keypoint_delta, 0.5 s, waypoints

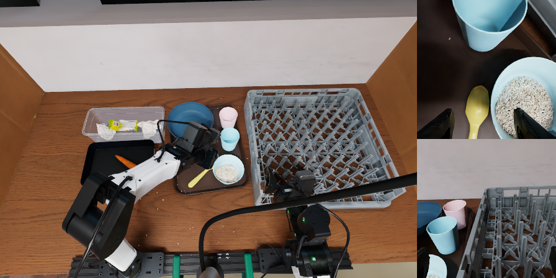R 226 649 263, -12 8 99, 99 7 12, 91. L 3 743 362, 45 79 40, 81 -17 -57, 45. Camera 849, -1 87 50, 100 1 0

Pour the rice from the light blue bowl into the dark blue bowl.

R500500500500500500500500500 L509502506504497495507498499
